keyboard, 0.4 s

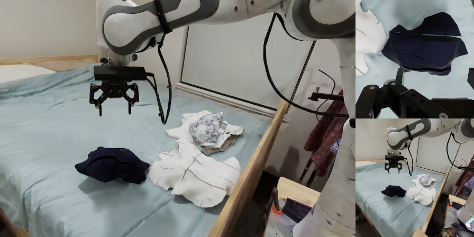R -175 293 610, 0 100 3, -93 1 -38, 88. Camera 608, 5 42 91, 99 -12 0

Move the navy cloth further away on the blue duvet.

> d5 r9 s3
